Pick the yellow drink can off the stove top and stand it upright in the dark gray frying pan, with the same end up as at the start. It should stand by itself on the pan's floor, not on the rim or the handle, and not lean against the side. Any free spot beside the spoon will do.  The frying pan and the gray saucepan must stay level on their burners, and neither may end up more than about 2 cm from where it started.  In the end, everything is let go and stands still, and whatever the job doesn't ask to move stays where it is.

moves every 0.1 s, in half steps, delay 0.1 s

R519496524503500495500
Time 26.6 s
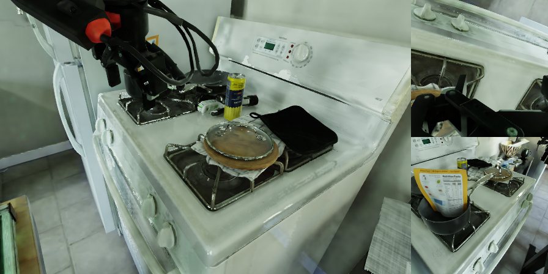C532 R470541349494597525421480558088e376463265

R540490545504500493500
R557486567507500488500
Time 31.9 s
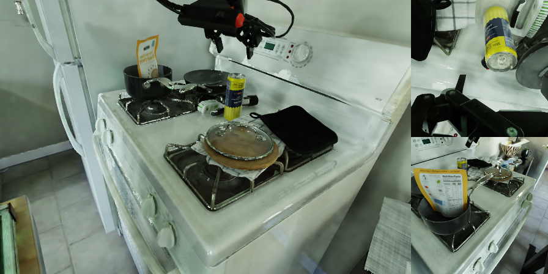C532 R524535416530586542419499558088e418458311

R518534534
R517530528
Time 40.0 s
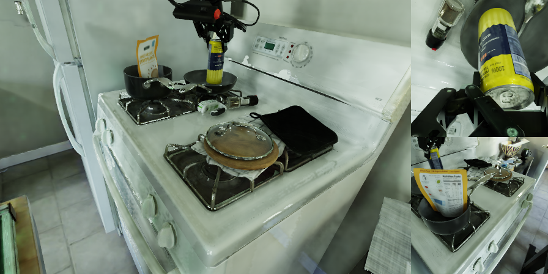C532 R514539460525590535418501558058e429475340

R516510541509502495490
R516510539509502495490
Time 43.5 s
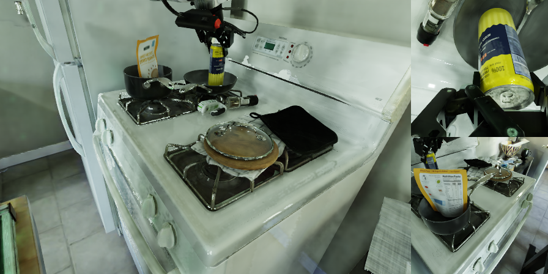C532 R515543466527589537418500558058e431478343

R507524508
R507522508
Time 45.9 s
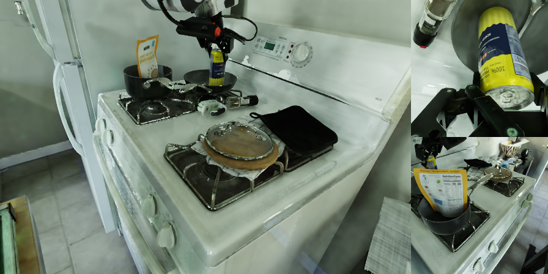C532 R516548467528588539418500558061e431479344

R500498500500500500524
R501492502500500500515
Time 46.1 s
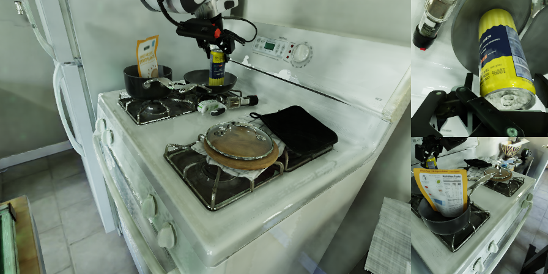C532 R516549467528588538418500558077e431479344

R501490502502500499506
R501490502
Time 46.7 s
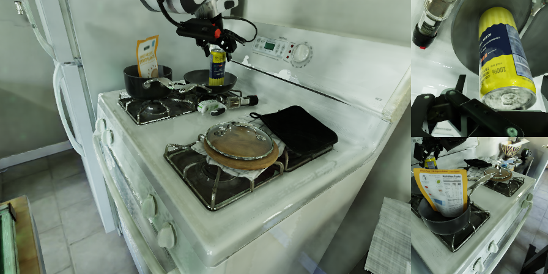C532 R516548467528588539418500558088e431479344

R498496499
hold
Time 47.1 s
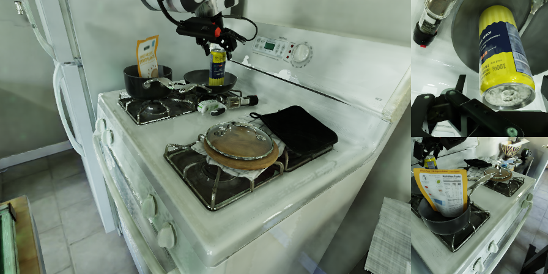C532 R516547467528587539418500558088e431479344

R458382441
R445366426
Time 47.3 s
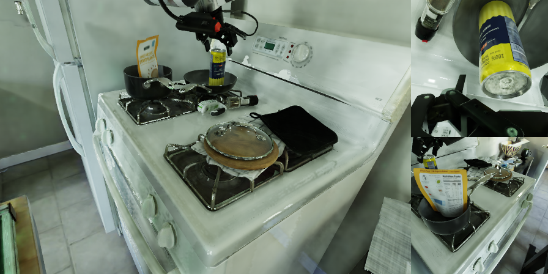C532 R516541466529587541419500558088e430477342

R452404435
R463454450494500502500
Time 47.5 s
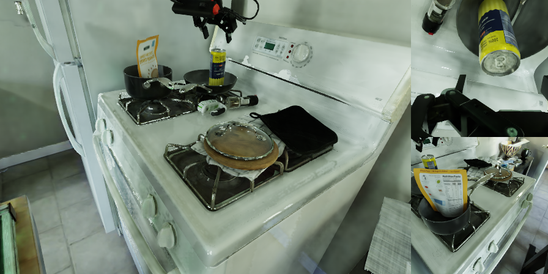C532 R513530462528586541419499558088e427472337

R476498469492500500500
R488524481492500500500
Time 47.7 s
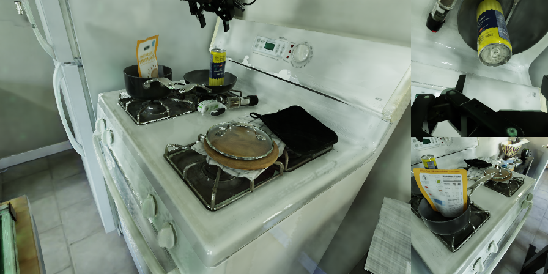C532 R511524459528587542418498558088e425469334

R492528488494500500500
R495520491494500500500
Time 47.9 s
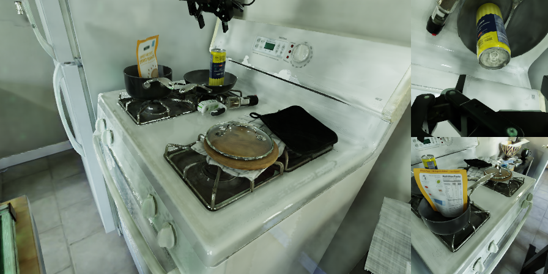C532 R510525458527587541418498558088e425468333

R498510492
hold
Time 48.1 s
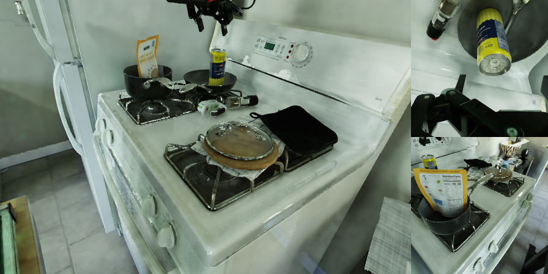C532 R510527458527588540418499558088e425468333

R501496498
R499496498
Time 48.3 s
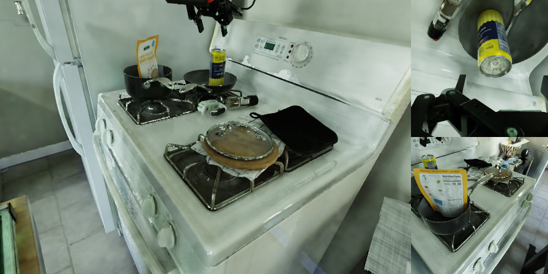C532 R510527458527588539418500557088e425468333

hold
hold
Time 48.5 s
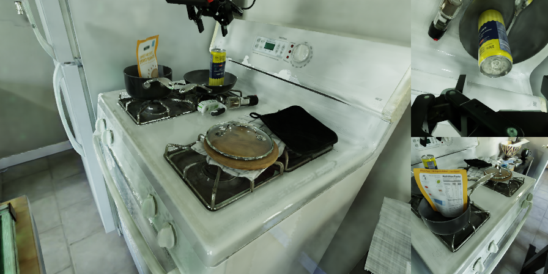C532 R510527458528588539418500557088e424468333

hold
hold
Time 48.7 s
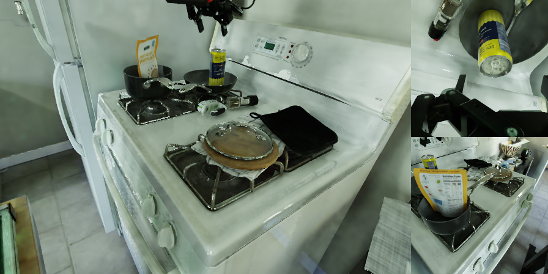C532 R510527457528588539418500558088e424468333

hold
hold
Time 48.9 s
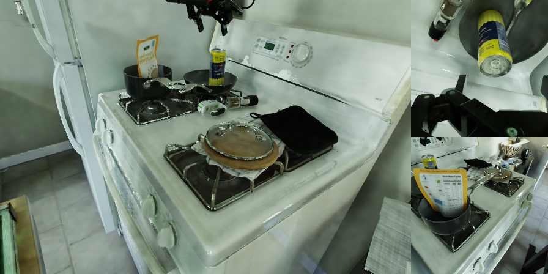C532 R509527457527588539418500558088e424468333

hold
hold
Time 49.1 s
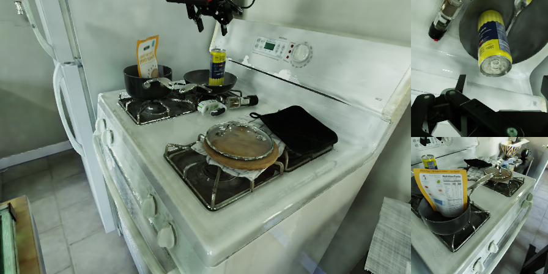C532 R509527457527588539418500558088e424468333

hold
hold
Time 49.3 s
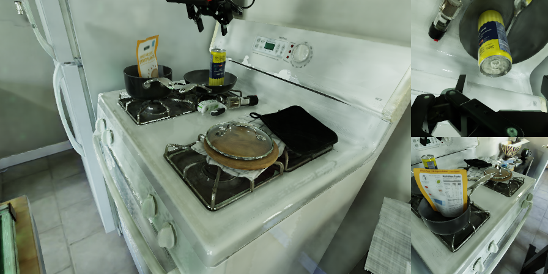C532 R509527457527588539418500558088e424468333

hold
hold
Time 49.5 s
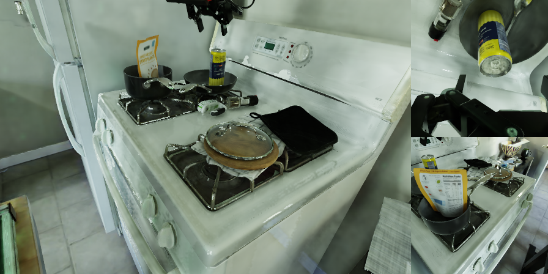C532 R509527457527588539418500558088e424468333

hold
hold
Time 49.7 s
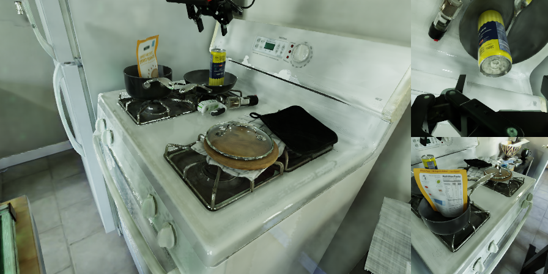C532 R509527457527588539418500558088e424468333

hold
hold
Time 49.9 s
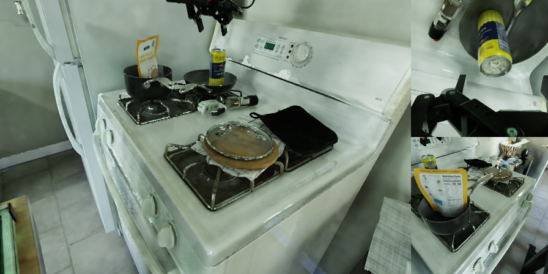C532 R509527457527588539418500558088e424468333

done
